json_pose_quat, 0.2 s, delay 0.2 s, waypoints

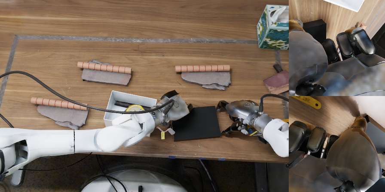R 451 -307 14, -3 25 -97, -99 -14 0, 74, tips -29 -126 242, -27 -212 243, -3 -143 149, 20 -139 146, 38 -145 136. L 462 -140 27, 26 -4 -97, 73 -65 22, 74, tips -29 121 243, -29 208 243, -4 148 149, 15 150 144, 34 154 132. Camera -6 -53 1114, 44 2 -90, 5 -100 0
{"right": {"position": [0.451, -0.307, 0.014], "rotation": [0.083, -0.748, 0.652, 0.095], "gripper": 0.074, "thumb": [-0.029, -0.126, 0.242], "index": [-0.027, -0.212, 0.243], "middle": [-0.003, -0.143, 0.149], "ring": [0.020, -0.139, 0.146], "little": [0.038, -0.145, 0.136]}, "left": {"position": [0.462, -0.140, 0.027], "rotation": [0.074, 0.901, 0.414, 0.109], "gripper": 0.074, "thumb": [-0.029, 0.121, 0.243], "index": [-0.029, 0.208, 0.243], "middle": [-0.004, 0.148, 0.149], "ring": [0.015, 0.150, 0.144], "little": [0.034, 0.154, 0.132]}}

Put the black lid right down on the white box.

{"right": {"position": [0.450, -0.301, 0.014], "rotation": [0.082, -0.747, 0.653, 0.095], "gripper": 0.077, "thumb": [-0.029, -0.127, 0.242]}, "left": {"position": [0.464, -0.145, 0.026], "rotation": [0.073, 0.900, 0.415, 0.109], "gripper": 0.077, "middle": [-0.004, 0.148, 0.150]}}
